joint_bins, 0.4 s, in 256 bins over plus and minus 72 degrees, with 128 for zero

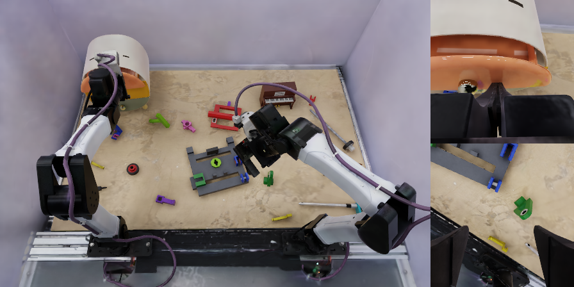R joints 40 76 70 -60 0 -1, 212 -127 180, 30 27 -91, 65 -76 -1, 84. L joints 1 91 63 8 -5 -2, 488 329 213, 93 10 -35, 11 -99 0, 0. Camera -162 13 966, 49 -1 -87, -1 -100 0

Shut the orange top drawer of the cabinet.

128 128 128 128 128 128 236 128 130 130 128 128 128 0
